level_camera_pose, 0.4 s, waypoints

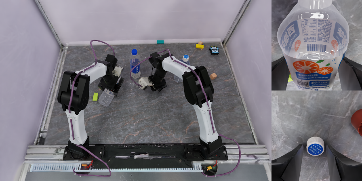R 97 930 544, -27 95 -15, -51 -1 86, 40. L -180 926 520, 5 99 13, 91 0 -42, 74. Camera 948, -3 87 49, 100 3 0
R524733386473595485449499586040 L455732380505599513591500458074

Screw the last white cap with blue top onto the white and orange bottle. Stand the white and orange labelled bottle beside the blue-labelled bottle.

R524733386473595485450500587000 L455730380506599514591500458012
